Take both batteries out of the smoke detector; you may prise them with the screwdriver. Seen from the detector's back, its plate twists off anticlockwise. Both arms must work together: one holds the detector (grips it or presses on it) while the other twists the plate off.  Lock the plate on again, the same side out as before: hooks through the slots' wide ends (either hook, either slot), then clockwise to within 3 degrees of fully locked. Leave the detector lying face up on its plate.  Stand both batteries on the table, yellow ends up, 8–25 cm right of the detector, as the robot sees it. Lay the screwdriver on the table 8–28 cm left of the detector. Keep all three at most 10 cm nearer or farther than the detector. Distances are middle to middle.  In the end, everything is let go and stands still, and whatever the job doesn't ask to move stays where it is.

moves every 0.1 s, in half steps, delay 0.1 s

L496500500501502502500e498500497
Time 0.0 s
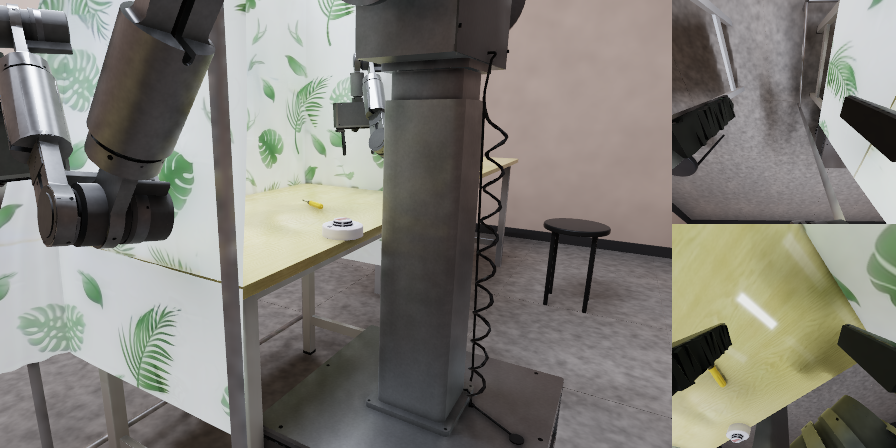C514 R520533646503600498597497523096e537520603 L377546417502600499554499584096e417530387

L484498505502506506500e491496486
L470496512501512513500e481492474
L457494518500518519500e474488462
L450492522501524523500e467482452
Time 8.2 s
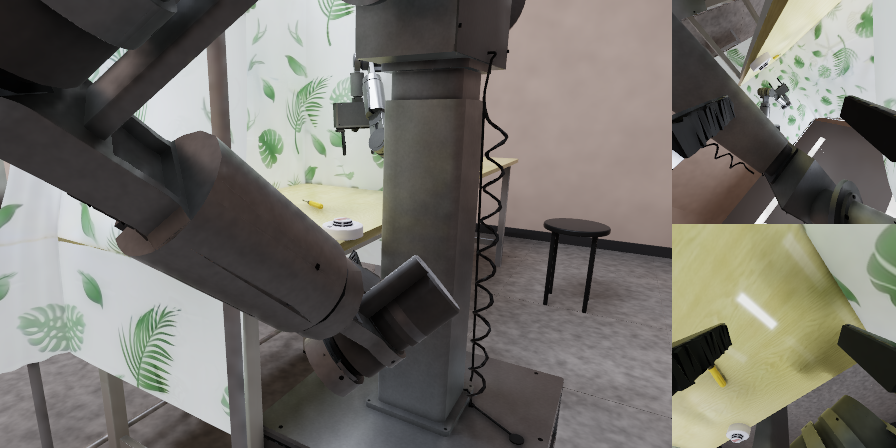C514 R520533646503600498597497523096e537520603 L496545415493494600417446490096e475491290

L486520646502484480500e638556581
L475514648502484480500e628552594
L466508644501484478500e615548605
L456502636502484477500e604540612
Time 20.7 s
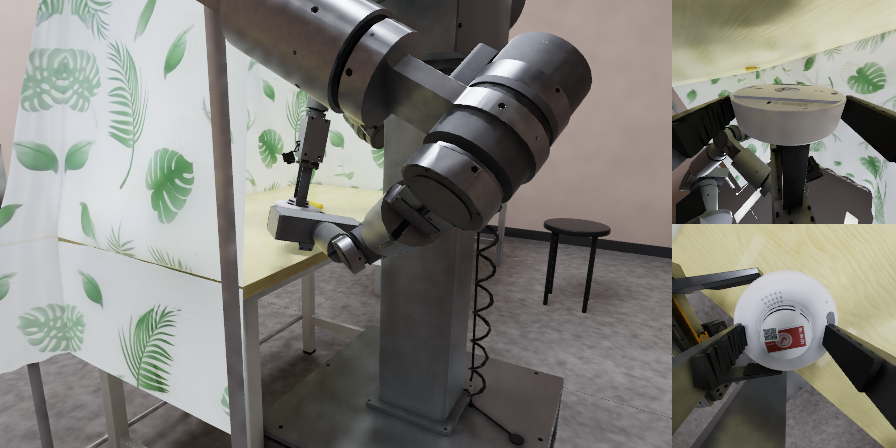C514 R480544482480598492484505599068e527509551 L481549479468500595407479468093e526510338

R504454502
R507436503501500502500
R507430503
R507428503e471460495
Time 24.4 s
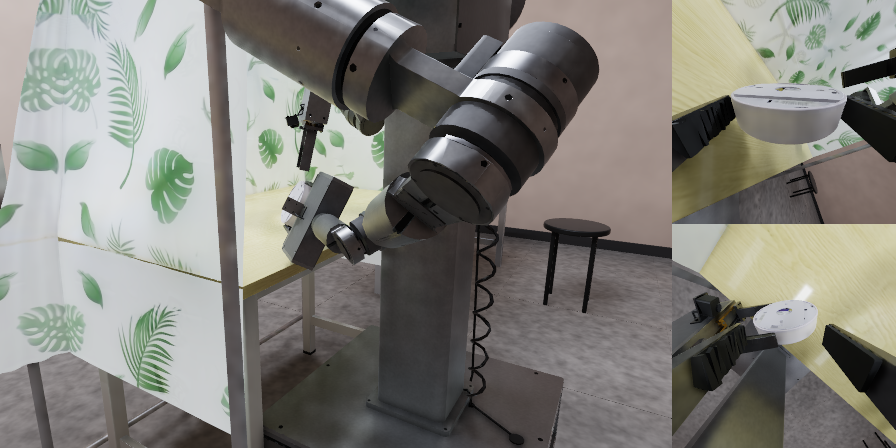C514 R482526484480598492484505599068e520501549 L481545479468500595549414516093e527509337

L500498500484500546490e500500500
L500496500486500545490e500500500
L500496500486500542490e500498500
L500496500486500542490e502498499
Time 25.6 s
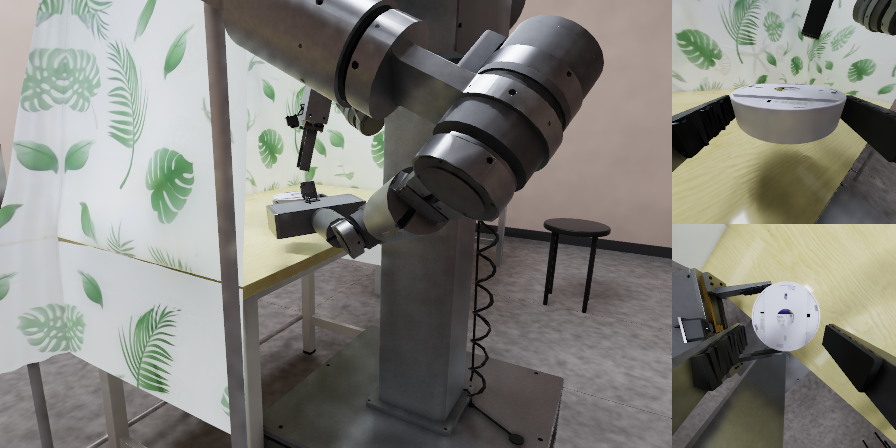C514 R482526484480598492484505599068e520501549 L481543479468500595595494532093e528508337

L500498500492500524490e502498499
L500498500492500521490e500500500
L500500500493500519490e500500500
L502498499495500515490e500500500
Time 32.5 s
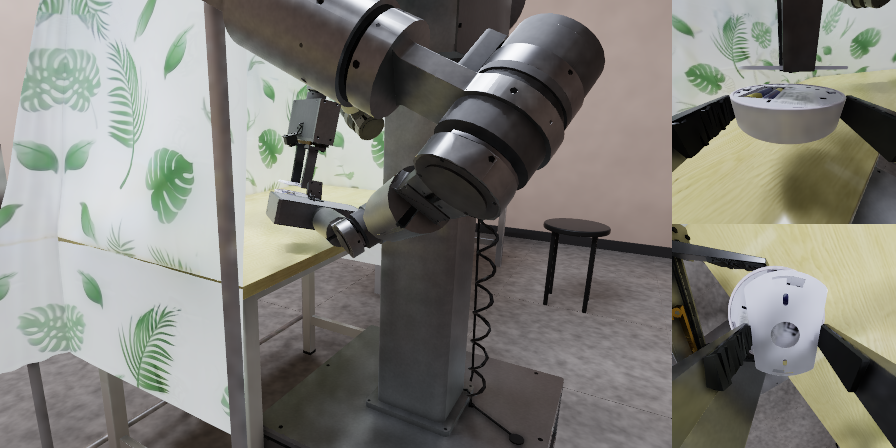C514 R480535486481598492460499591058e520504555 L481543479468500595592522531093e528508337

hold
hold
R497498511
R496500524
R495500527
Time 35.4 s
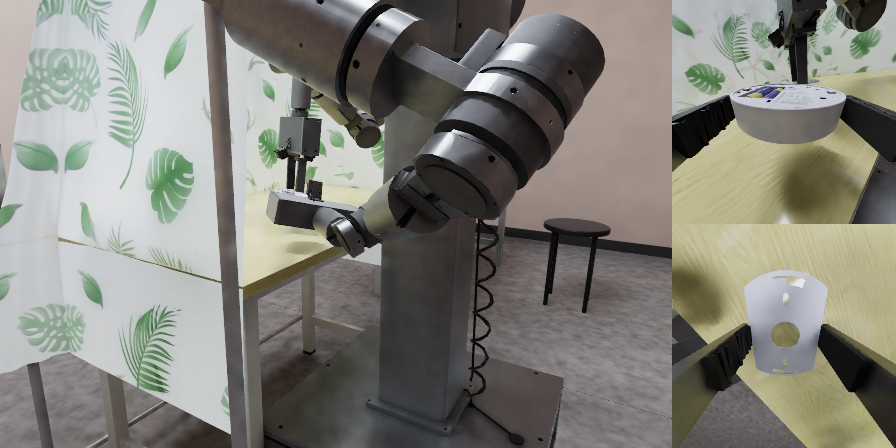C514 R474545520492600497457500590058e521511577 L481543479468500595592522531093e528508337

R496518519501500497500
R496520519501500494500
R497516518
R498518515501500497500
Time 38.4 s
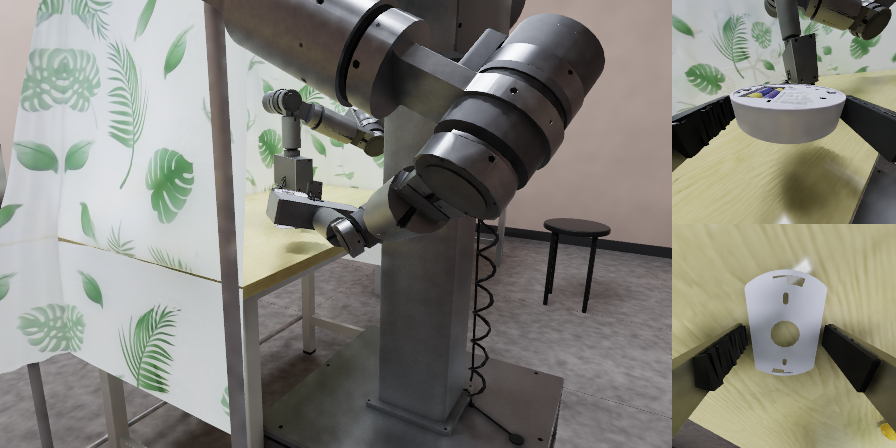C514 R472568531500600500456500590067e527517583 L481542479468500595592522531093e528508337

R501466509503492498478
R505444518508482497478
R503442524509476499494
R503446527508472497500
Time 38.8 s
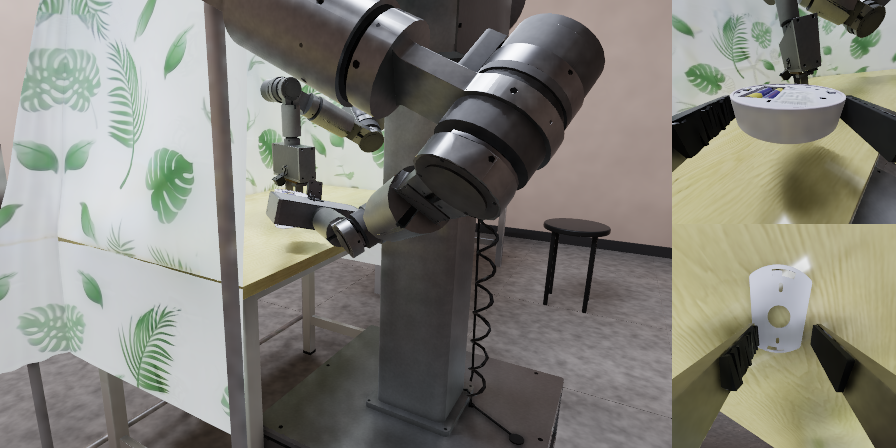C514 R473560534502600504447498585046e524514584 L481542479468500595592522531093e528508337

R501470516504484500500
R498494504
hold
hold
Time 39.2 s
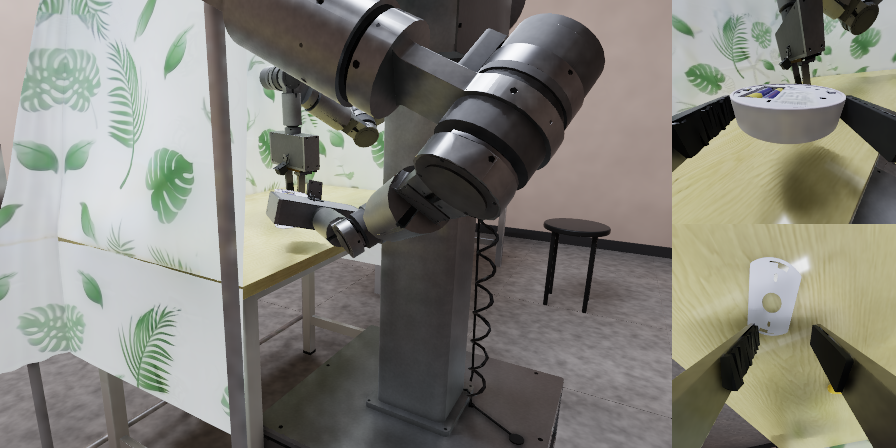C514 R473554537502600507439496579046e521511586 L481542479468500595592522531093e528508337

Re500500500
R499502503500496500500e502502499
R500502507501490502500e506506501
R500504512504486502500e508508502
R501506516504482502500e511510503
R502506518504478502500e515514505
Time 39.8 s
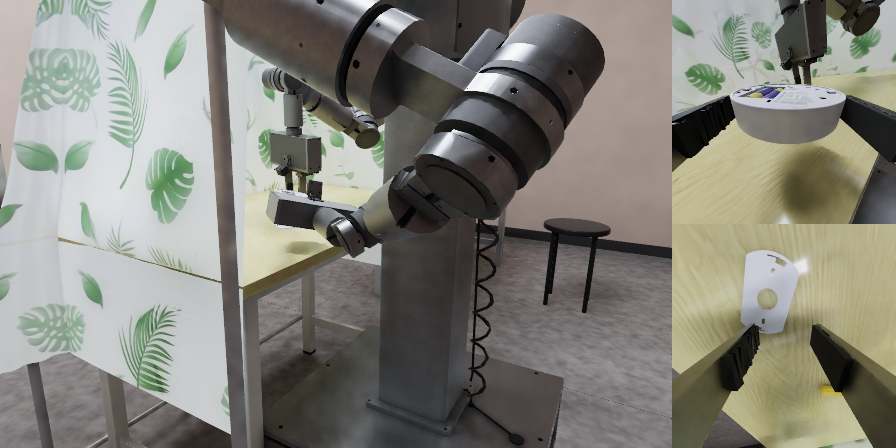C514 R473555539500600509433493573046e522512586 L481542479468500595592522531093e528508337

R501506521504476502500e516516507
R501506523505474504500e519518507
R501508528508470505500e521520508
R503508531508468502500e523520507
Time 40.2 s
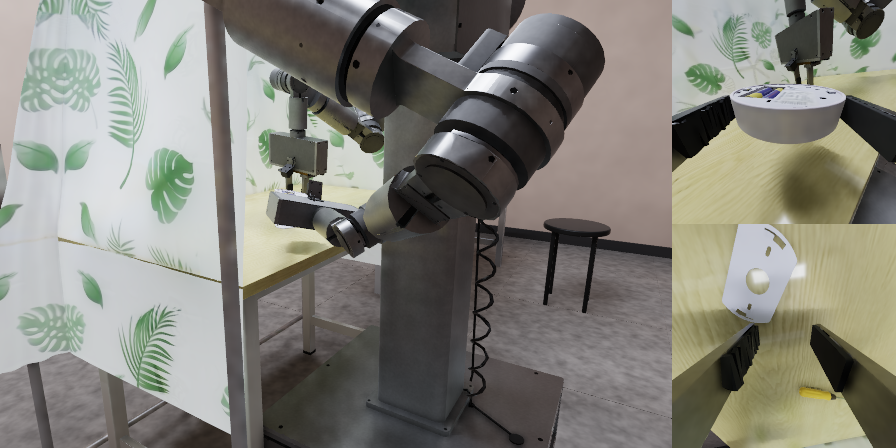C514 R473556544495599513419488558045e526516587 L481542479468500595592522531093e528508337

R505506535508468502500e526522507
R505504535511468503500e527522509
R505504537513466501500e526522507
R507504541513466501500e530522510
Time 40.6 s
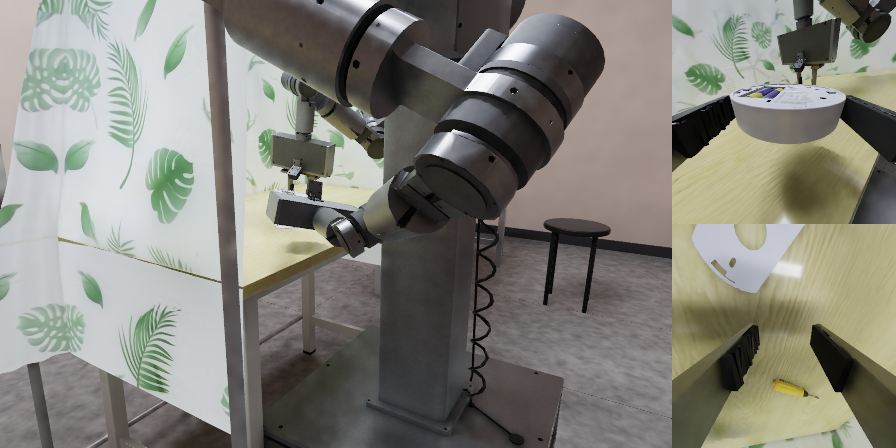C514 R474557551489598519407483534045e531520589 L481542479468500595592522531093e528508337

R511504543514466500500e532522510
R511502543513466499500e531522509
R511500543515468498500e530520507
R512498545517468497500e530518507
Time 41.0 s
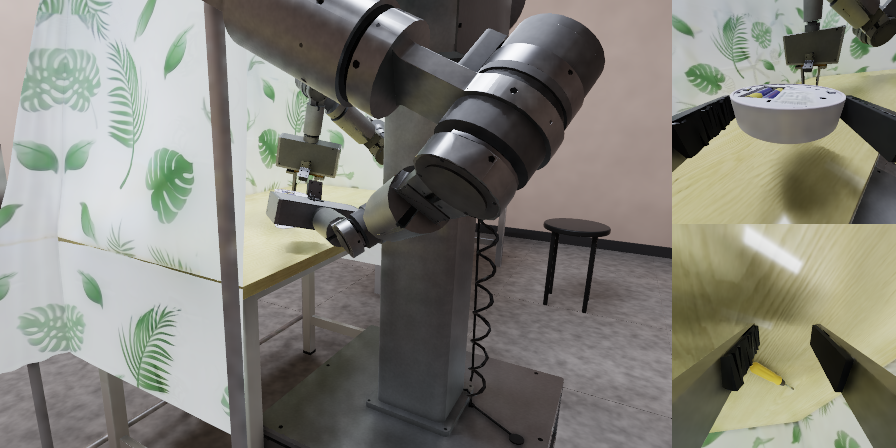C514 R476558561483595526402481505045e538525591 L481542479468500595592522531093e528508337

R514498545516470495500e531518509
R516498544516472495500e531518509
R517496541516474495500e531516509
R518496540516476495500e529516508
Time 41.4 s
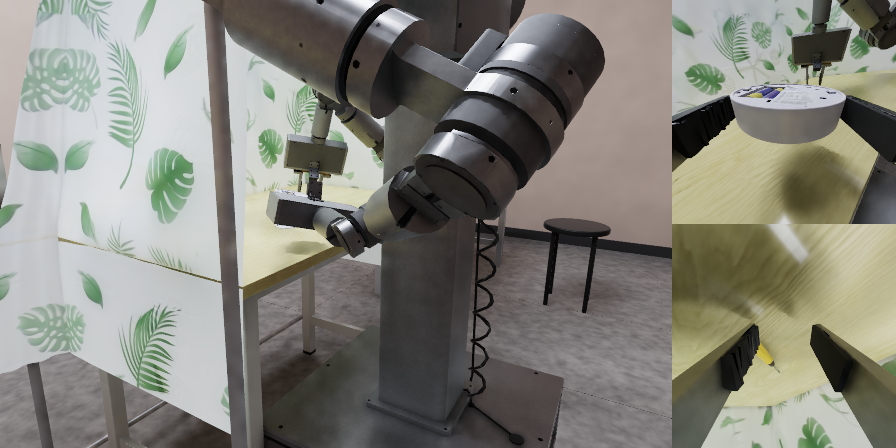C514 R479557571479592534403485480045e544529592 L481542479468500595592522531093e528508337

R517496539513478494500e529514508
R516496537513480494500e525512506
R516494533513482494500e522510505
R515494528510486494500e518508505
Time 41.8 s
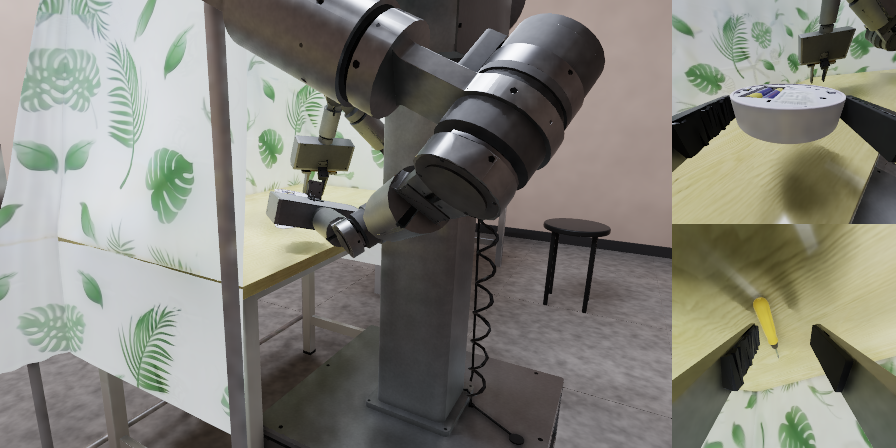C514 R483556579477589540408493462045e550532594 L481542479468500595592522531093e528508337

R513496525508488495500e515506505
R510496520508490497500e514506503
R507498512505494497500e510504501
R504500507503496498500e503502501
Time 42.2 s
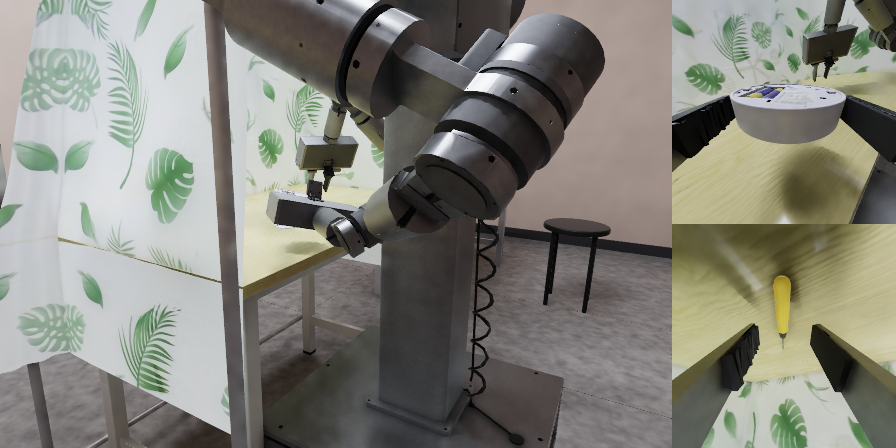C514 R485555584476587544411499454045e553533595 L481542479468500595592522531093e528508337

Re501500502
hold
hold
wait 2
R498510504492500495488
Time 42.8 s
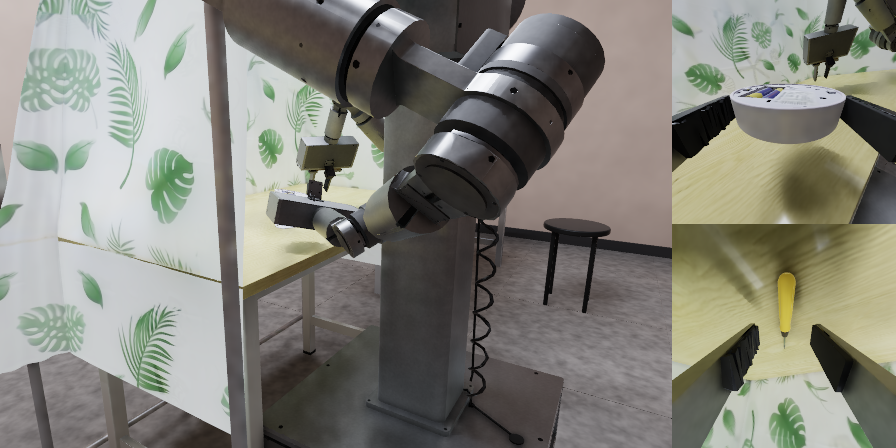C514 R486555585476586544412500453045e554533595 L481542479468500595592522531093e528508337

R497522507487500491488
R496526509486502492500
R497518507491502496500
R497518507491502494500
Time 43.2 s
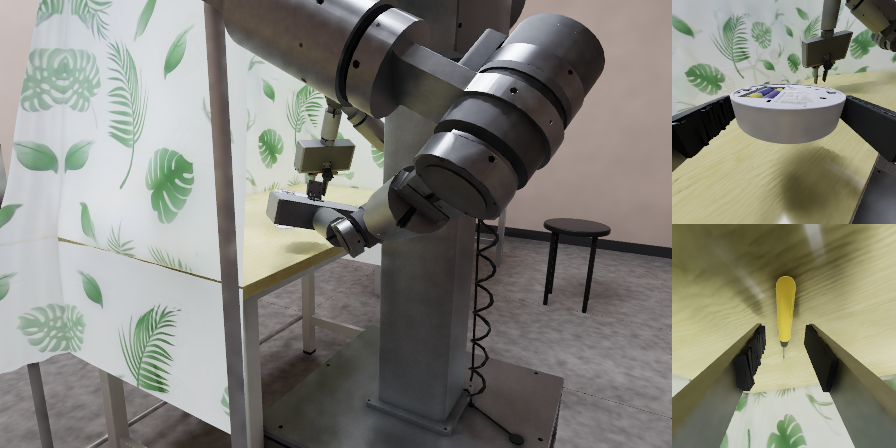C514 R485559586480591537411500454034e555533596 L481542479468500595592522531093e528508337

R497524507486500492500
R495524508486500492500
R497516507491502494500
R499514506
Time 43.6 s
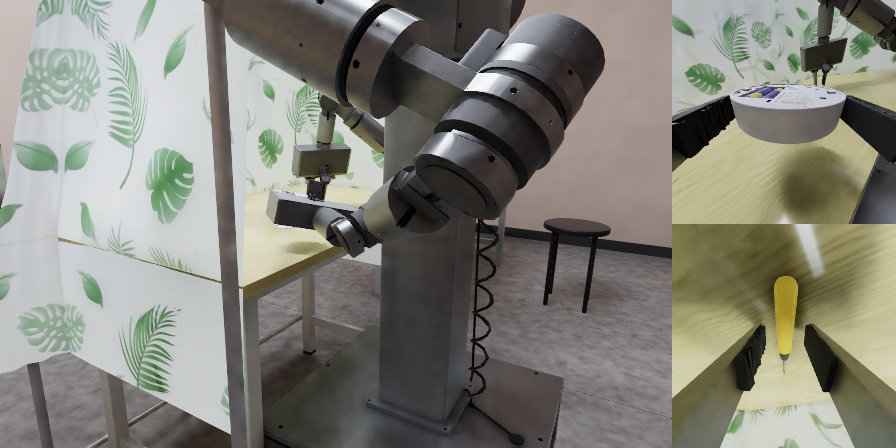C514 R484564587486595528411500454034e555534597 L481542479468500595592522531093e528508337

R497518507
R499516506
R499510503
R499506503
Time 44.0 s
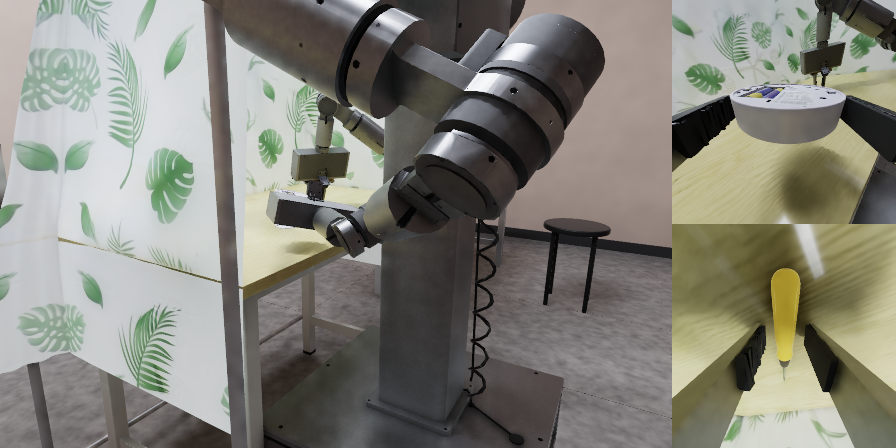C514 R483567588486595528411500454034e556534598 L481542479468500595592522531093e528508337

R501504502
R500502500500500500473
R500500500500500500473
R500500500500500500489
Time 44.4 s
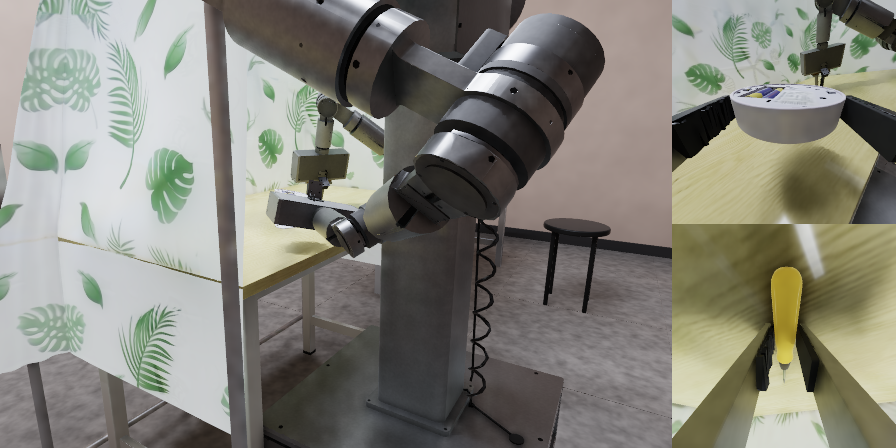C514 R483567589486595528411500454019e557534598 L481542479468500595592522531093e528508337

R500500500500500500489
R500500500500500500489
R500492500
R500484500
R496458490497502502490
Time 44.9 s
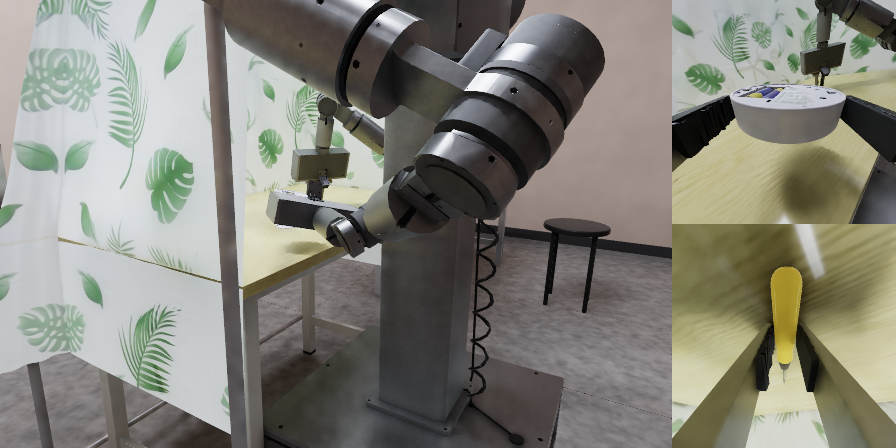C514 R484566589486595528411501454019e556534598 L481542479468500595592522531093e528508337

R495434482492504503490
R494440475482510505490
R492450472474516507490
R492454469473518505490
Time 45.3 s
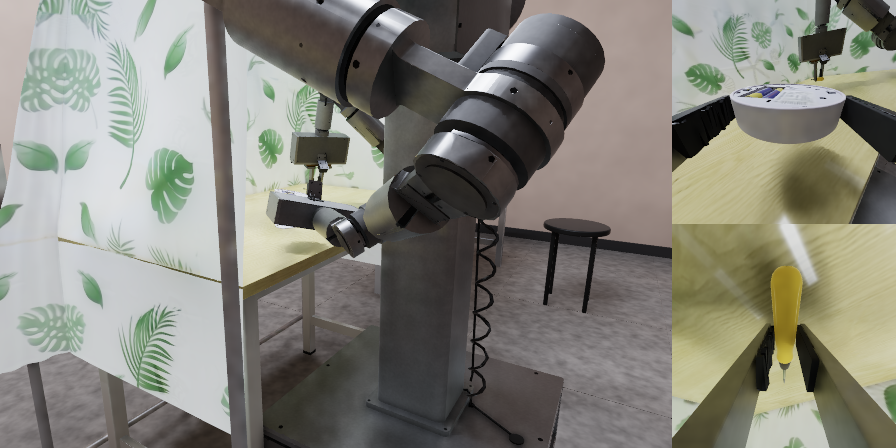C514 R483554584486597519408494460019e550531595 L481542479468500595592522531093e528508337

R491456468470518505490
R491456468471516506490
R493456467471516506490
R493456467471518506490
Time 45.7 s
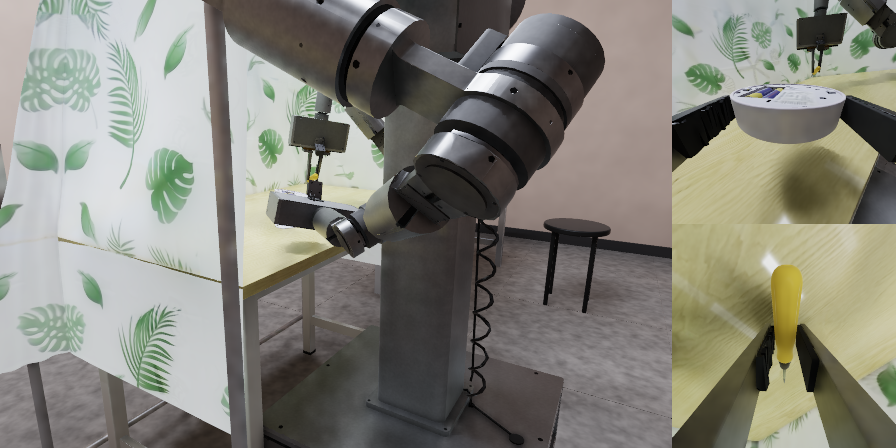C514 R481544577483598499405483476019e546529589 L481542479468500595592522531093e528508337

R494456464473518505490
R494458464472518504490
R492456465471518506490
R492454469471518506490
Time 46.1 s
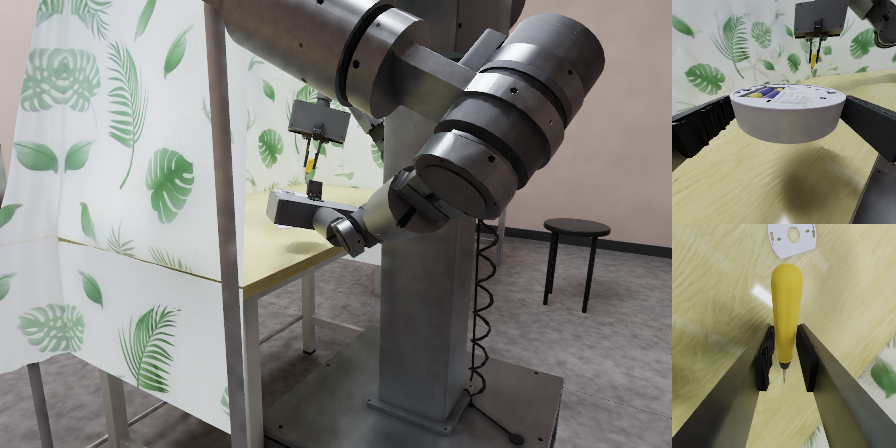C514 R480535570477595480403475494019e543527582 L481542479468500595592522531093e528508337

R494454471470516505490e490492480
R497474483483508503490e495496496
R499496498
hold
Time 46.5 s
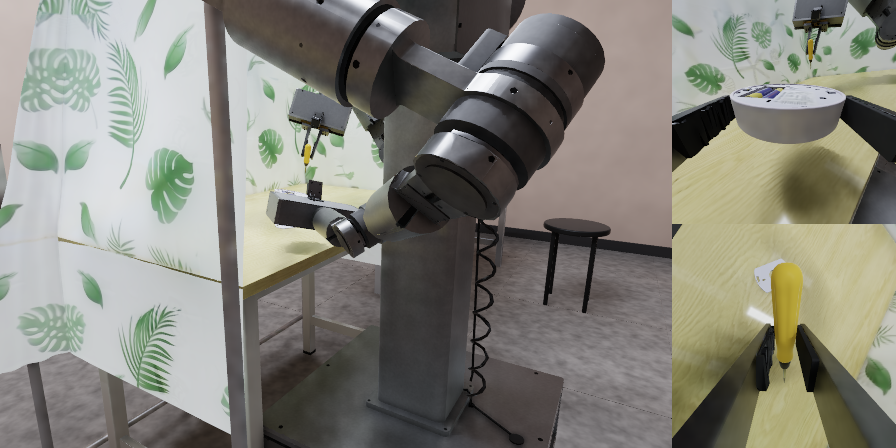C514 R479528565472590467404472507019e542526578 L481542479468500595592522531093e528508337

hold
L498498501e501500502
L492492503503496501490e500502504
L485484507507492500490e498508508
L480478510509488504490e494512513
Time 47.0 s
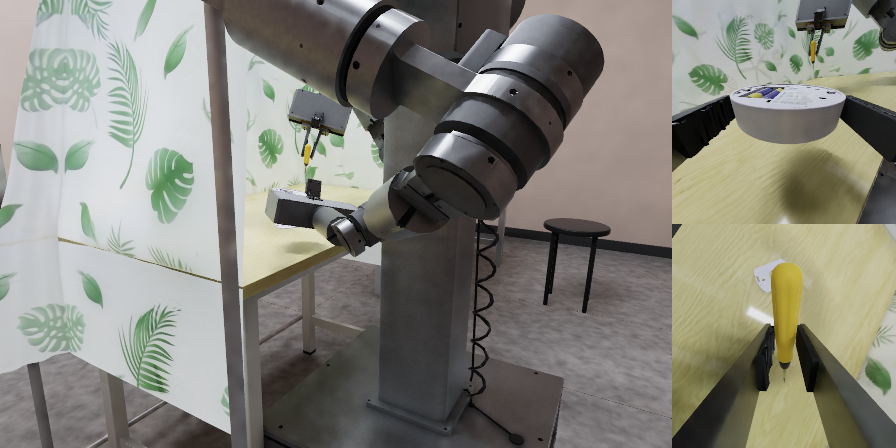C514 R479528565472590467404472507019e542526578 L479541480466498594592521533093e528508338

L473476510509486504490e493516516
L469478510508484502490e492518517
L466480510508480502490e489520521
L465486508506478501490e489522524
